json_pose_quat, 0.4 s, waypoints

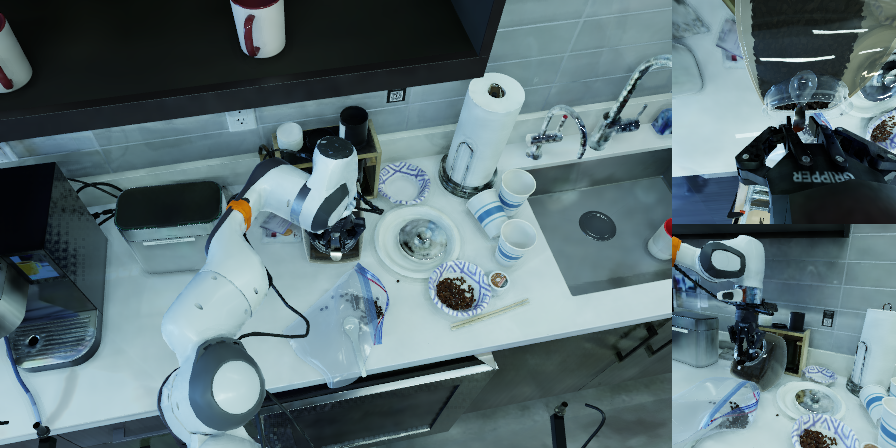R 593 160 141, -1 1 -100, 26 -97 -1, 37. Camera -53 21 1251, 53 11 -84, 21 -98 0
{"arm": {"position": [0.593, 0.160, 0.141], "rotation": [0.003, -0.991, -0.131, 0.003], "gripper": 0.037}}

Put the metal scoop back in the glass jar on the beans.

{"arm": {"position": [0.559, 0.151, 0.187], "rotation": [0.008, -0.990, -0.130, -0.045], "gripper": 0.047}}
